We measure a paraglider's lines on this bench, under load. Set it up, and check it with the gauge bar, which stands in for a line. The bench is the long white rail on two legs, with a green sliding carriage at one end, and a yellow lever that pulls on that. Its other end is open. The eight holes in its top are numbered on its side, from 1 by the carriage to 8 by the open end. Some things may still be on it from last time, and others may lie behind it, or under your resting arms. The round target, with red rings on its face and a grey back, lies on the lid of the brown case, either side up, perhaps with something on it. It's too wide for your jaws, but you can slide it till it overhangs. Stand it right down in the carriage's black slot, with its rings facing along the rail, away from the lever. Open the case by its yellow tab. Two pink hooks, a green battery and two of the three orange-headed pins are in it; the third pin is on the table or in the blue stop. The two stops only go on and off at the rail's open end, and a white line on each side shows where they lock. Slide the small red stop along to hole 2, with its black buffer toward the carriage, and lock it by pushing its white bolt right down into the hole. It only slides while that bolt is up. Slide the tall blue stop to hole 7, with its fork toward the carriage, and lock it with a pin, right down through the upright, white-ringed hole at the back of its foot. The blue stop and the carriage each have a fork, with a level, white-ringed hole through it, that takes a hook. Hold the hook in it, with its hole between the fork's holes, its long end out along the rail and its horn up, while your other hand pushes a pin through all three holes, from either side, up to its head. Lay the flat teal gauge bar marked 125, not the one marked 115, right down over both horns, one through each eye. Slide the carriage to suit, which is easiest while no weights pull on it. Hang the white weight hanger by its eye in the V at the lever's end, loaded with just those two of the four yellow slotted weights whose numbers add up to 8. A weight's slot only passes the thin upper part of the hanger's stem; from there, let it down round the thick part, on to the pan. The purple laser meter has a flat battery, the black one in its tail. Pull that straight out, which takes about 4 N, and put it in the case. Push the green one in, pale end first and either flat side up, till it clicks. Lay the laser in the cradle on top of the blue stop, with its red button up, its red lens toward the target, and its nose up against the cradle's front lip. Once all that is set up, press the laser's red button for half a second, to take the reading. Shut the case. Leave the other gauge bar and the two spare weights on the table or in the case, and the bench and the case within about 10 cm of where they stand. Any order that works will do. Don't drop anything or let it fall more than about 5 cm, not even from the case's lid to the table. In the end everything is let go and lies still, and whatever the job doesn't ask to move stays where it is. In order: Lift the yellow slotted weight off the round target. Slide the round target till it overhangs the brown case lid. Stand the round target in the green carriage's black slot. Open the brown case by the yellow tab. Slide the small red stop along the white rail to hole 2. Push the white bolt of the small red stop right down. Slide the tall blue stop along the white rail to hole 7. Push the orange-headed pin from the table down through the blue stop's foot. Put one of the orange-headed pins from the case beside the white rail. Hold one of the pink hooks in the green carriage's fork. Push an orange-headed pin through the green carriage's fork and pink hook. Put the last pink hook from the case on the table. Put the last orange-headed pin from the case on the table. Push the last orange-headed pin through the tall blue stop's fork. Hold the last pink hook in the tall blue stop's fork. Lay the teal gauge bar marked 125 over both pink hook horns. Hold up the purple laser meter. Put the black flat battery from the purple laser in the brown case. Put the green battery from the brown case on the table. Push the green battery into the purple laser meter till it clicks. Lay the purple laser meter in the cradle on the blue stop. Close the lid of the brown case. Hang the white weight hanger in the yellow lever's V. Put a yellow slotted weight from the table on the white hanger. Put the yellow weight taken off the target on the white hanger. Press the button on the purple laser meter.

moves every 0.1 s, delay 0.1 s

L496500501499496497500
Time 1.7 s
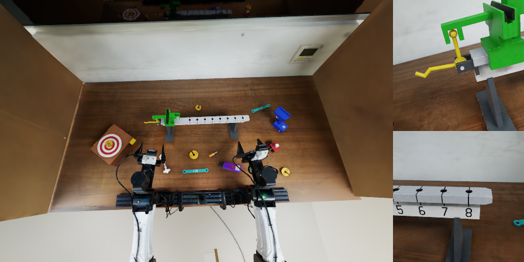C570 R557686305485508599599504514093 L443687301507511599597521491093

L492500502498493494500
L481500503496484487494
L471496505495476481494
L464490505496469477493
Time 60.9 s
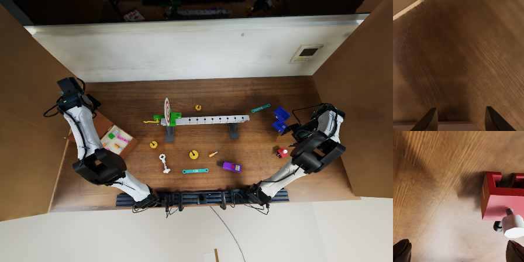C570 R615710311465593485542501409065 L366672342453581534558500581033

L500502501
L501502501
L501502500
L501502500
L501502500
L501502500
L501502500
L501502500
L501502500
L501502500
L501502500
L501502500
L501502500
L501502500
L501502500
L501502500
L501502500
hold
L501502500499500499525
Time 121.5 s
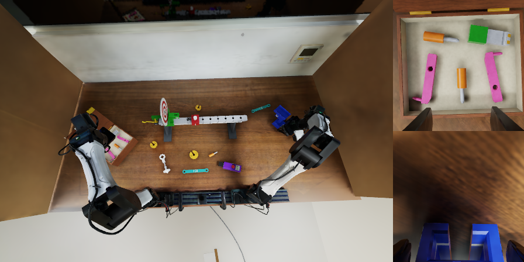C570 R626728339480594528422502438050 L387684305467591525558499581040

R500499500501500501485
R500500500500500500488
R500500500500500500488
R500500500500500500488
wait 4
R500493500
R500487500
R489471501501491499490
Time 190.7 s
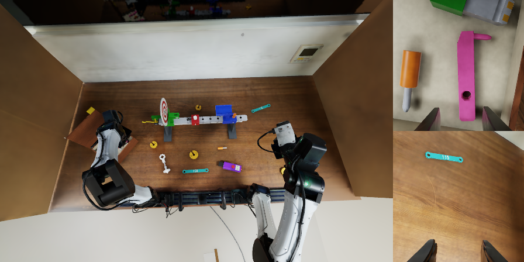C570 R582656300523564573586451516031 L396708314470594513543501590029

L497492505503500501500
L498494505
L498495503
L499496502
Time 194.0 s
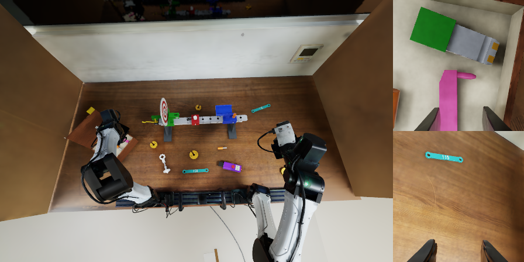C570 R582656300523564573586451516031 L390711320467592520541495591029

L504521490494501497500
L504520490494501497500
L504520490494501497500
L504518491494501497500
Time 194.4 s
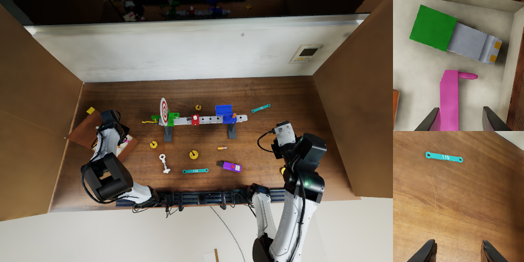C570 R582656300523564573586451516031 L391713320467593519541496591029

L503511495496500498500
L502505498
hold
hold
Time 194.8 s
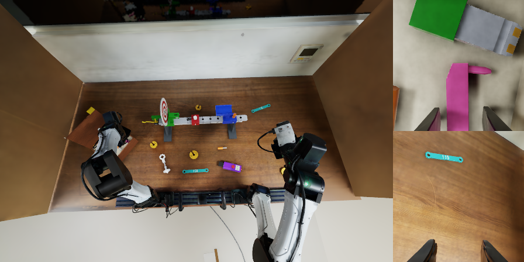C570 R582656300523564573586451516031 L391716318469594516541498591029

hold
L501501499500500500477
L501501499500500500477
L500501498499500500491
L500501498499500500493
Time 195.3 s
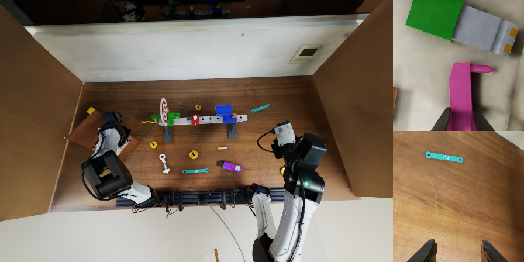C570 R582656300523564573586451516031 L391716319469594516541498591014

L500501498499500500493
L500501498499500500493
L500501498
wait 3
R494501499502496499500 L500488499
R487502499504491497500 L500475498
R471505499508480494500 L499463501
R458508499510471492500 L496452508505500502490
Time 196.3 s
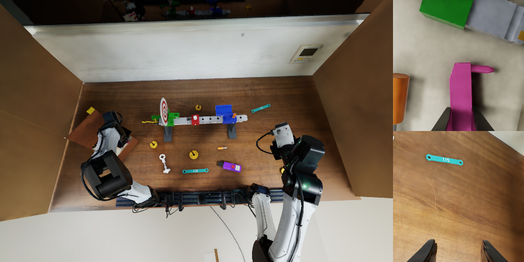C570 R580657300522561576584448518031 L392715315471595510541503591014

R450510498512465490500 L494455514508500504490
R447510497512463489500 L495463516510500504490
R445510496513462489496 L503467512510505503490
R444509495513462488500 L511465509510511502490
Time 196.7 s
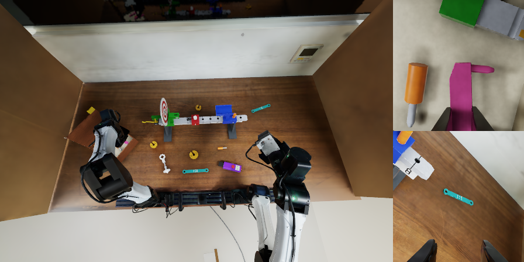C570 R566660300500548588568436535030 L393710314472596507541505591014

R445509493514462488500 L529456500511522500490
R445509492514462488500 L544454490510532497490
R446510492514462488500 L556453486509539496490
R445510491514462487500 L559454487510542495490
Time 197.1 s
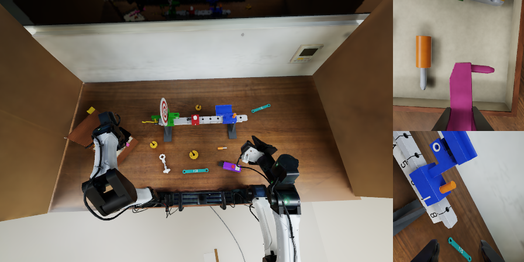C570 R548663299466534588540421546028 L403699307478596517561500579014

R446510490514462487495 L561457488510544494490
R446510489515462487495 L561459488509544494490
R447512489515462487500 L562461490510544494490
R446516489513462486500 L563463492510544493490
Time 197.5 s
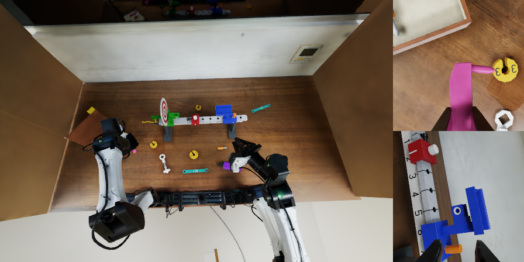C570 R531664298438525575511409540023 L420689298494597525587494548014

R446516488514462486500 L563464495511544493490
R446514488516462487500 L562464498512544493490
R450515492513468489500 L562462503513543492490
R453516495510475491500 L562462505514542491490
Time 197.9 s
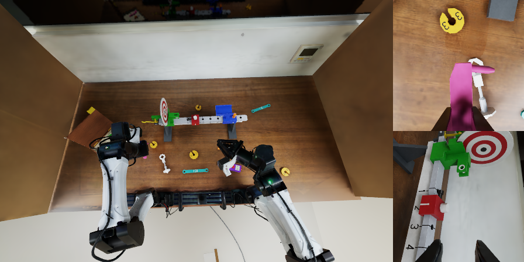C570 R514668297418525551486404525023 L438684293512597523599486507014

R465512499506484494500 L562466507514542491490
R476506502504492497500 L563469507513542490490
R488499503503497499500 L563473510512541490490
R494495503 L563477512510541489490
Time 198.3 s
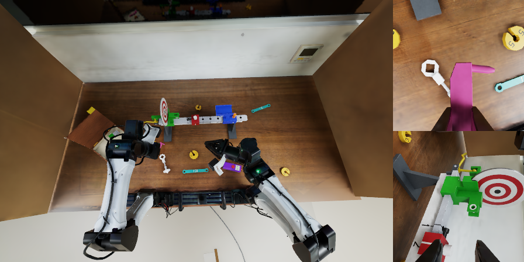C570 R505673297413528541478404520023 L453680293526594520593480470014

R498494503 L564480513509541489490
R498494503 L564479515510541488490
R498494503 L565478516511541487490
R498494502 L565478515511541486490
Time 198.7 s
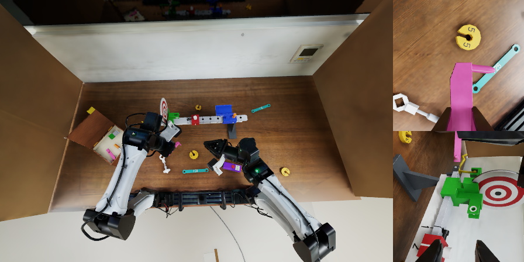C570 R505673297413528541478404519023 L472680295539592504569474432014

R498494502 L555479513510535487490
R499493502 L545479510509528488490
R499494502 L530478508509517490490
R500496501 L521478505508510491490
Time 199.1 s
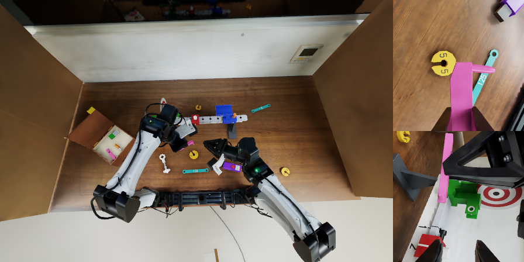C570 R504672298413528541478404518023 L484680298544590494545472415013

L515479504507506492490
L514480504506505492490
L514480504506504492490
L514480504505504492490
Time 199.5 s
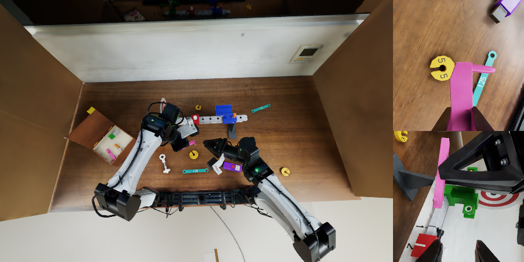C570 R504671298413527541478404518023 L485679298545589495542473413013

L511484503504503493490
L507489502503502495490
L504495501502501497490
L502496500
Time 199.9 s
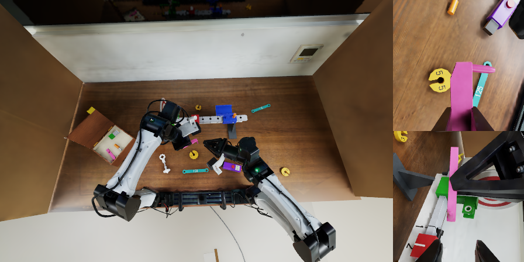C570 R504671298413527541478404518023 L488675299550586496538473412013

L500497500
L499498500
L499498500
L499498500
L499498500
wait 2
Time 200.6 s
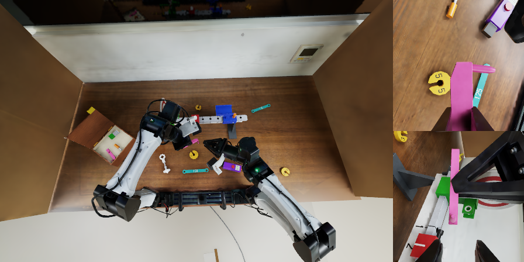C570 R504671298413527541478404518023 L488675299551586496538474411013

hold
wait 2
R492504502499500500500
R485507504498500500500
R486507505
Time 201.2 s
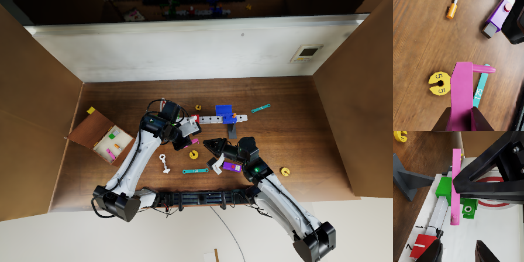C570 R502672298412527540478404517023 L488675299551586496538474411013

R488507506497501500500
R488505506
R488502505
R492502504
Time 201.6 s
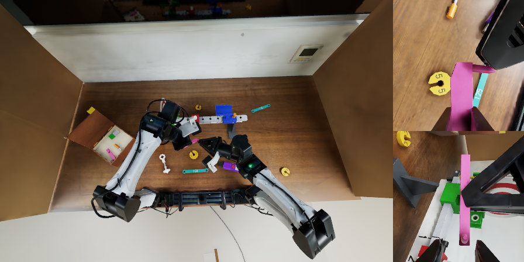C570 R498675300412529538477405519023 L488675299551586496538474411014

R493501504
R492500504
R491501504
R491502504
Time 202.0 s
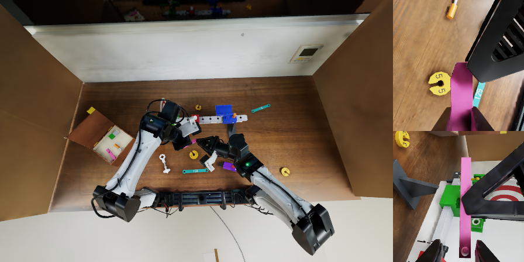C570 R496676301412529538477405520023 L488675299551586496538474411014

R492502504
R494501503
R497500502
R498499501
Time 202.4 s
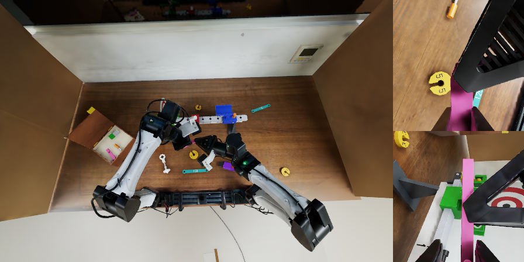C570 R494676302413530539476405520023 L488675299551586496538474411014

R498499501
R498499500
R498499500
hold
hold
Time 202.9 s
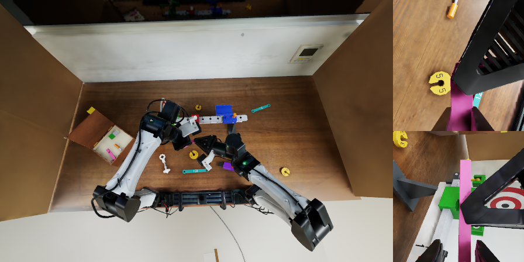C570 R494676302413529539477405520023 L488675299551586496538474411014

hold
hold
hold
R500501500499500500477
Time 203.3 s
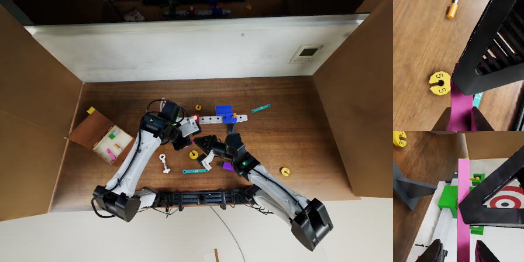C570 R494676302413529540478405521023 L488675299551586496538474411014

R500501500500500500477
R500503499499500499493
R501503499499500499493
R501503499499500499493
R500503500
R500502499
R501502500
R500502500
R500502500
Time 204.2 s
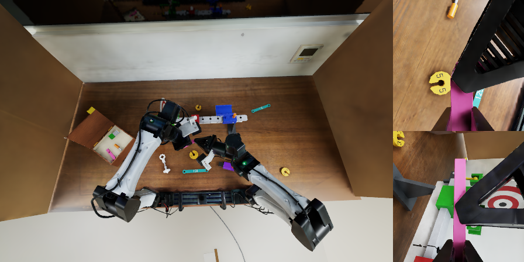C570 R494675302413528540478405520008 L488675299551586496538474411014

R500502500
R500502500
R500502500
R500502500
R500502500
R500502500
hold
hold
R500502499
hold
hold
R500502499
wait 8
L500500500500500500532
L500500500500500500532
L500500500500500500521
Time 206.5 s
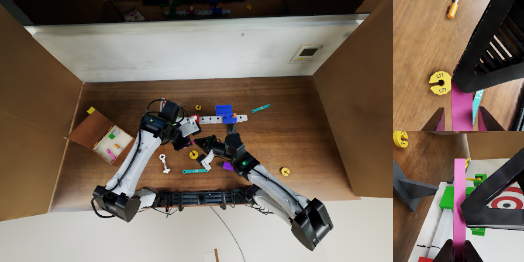C570 R494678301413532539476406523008 L488675299551586497538474411044

R501492502503501502493
R501491502503501502493
R501492502502500502493
R501493501
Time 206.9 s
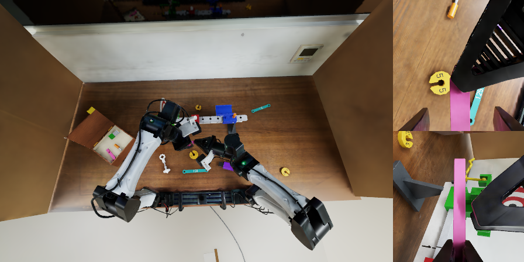C570 R494678302414531539476406523008 L488675299551586497538474411044

R501493501
R501494501
R500495500
R500496500
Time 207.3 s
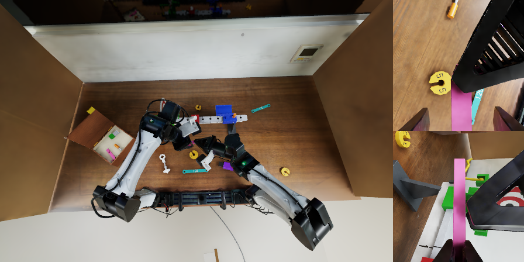C570 R494677302413530539477405522008 L488675299551586497538474411044

R500497500
R500497500
R500498501
R500498501
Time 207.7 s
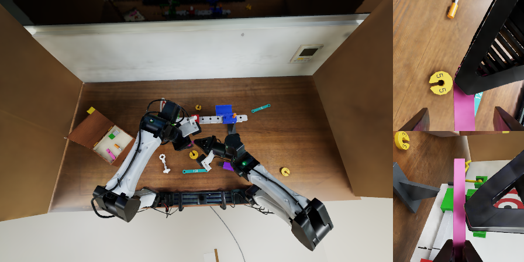C570 R494677301413530539477405521008 L488675299551586497538474411044

hold
hold
R500498501
hold
hold
hold
R499498501
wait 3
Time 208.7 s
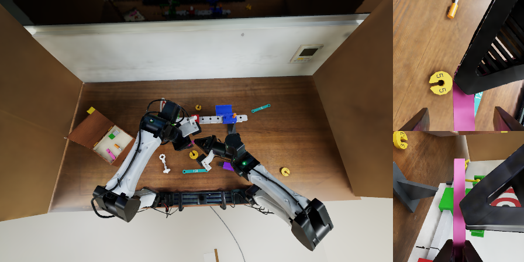C570 R494676302413529539477405521008 L488675299551586497538474411044

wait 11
R506500499
R512498497500501500493
R528490504495509499493 L495493500
R542483509491515499493 L491487501
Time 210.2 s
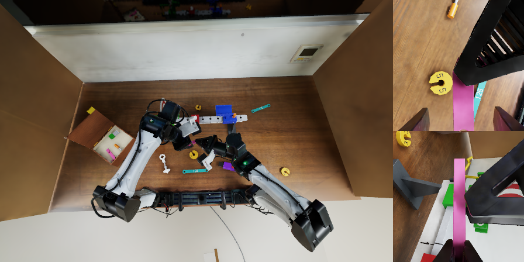C570 R496677302414532540476406524008 L488674299551586496538474411044

R549476517487523499493 L502482497508504500500
R550471522486528500493 L514482494516509499500
R552473518485531500493 L526493490520512499485
R556477514485533500493 L531507486520513500485
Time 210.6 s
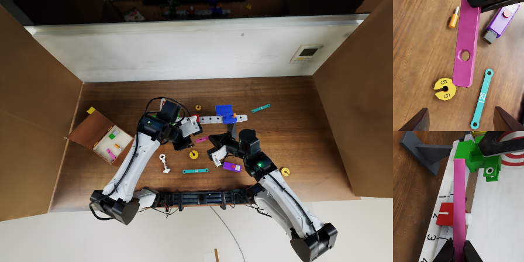C570 R514671306430547554482415550008 L493667299555583506529487405037

R557479511485534500493 L531537489516512498492
R557480510485534499493 L531558495513511496500
R555483511484535499493 L521574501506509494500
R554486512484535498493 L514580503502509491500
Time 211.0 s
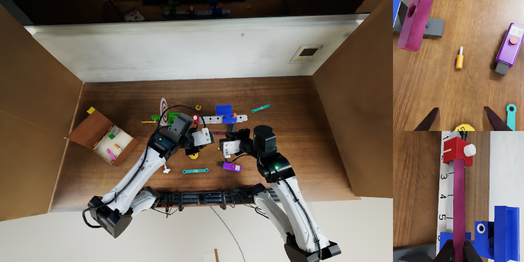C570 R531666307449559563498426568008 L505676299565575515517506402030

R553489515484535498493 L509581505497509488500
R552495519482535497493 L505586505492509487500
R552498518482534496493 L504586504490509487500
R553497517482534496493 L505582501489509486500
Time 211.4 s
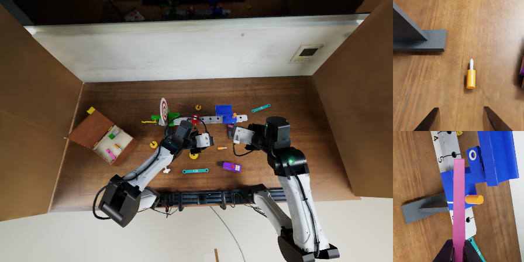C570 R547661310474574563523442578008 L511699306578561515510511401030

R544498512487528496493 L510569495489509489500
R534497509491522496493 L514558490489507492500
R520498503496514497493 L515539487491505495500
R512499502499508498493 L512529487491502499500
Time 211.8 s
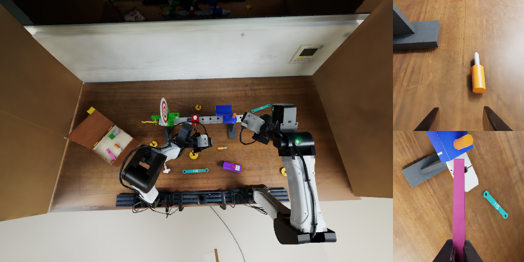C570 R559661313493584553543454578008 L516718310586550508504508400030

R507501500500504499493 L507519486491501501500
R505501500 L503515490493500502500
R503501499 L499512493494500502500
R503501499 L499512493494500502500
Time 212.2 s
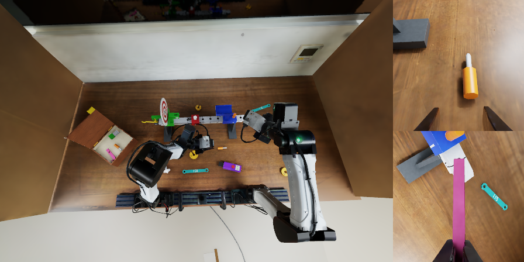C570 R561661314496585553546454576008 L518721308587549505503505400030

R502501499 L499512493495500502500
R502501499 L499512494495500502500
L499510494495500501500
L499507496497500501500
